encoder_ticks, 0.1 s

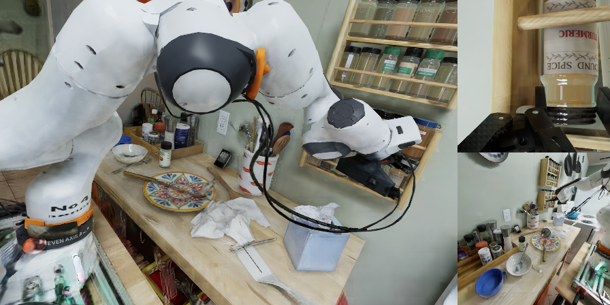R joints 105 -43 -123 -101 20 196 -56, 722 -443 302, 87 -28 -40, 30 95 -1, 43. Camera -86 -517 503, 69 62 -37, 71 -68 18
3238,1556,650,895,2276,4274,1416,43

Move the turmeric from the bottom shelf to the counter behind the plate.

3243,1550,648,906,2275,4271,1414,43
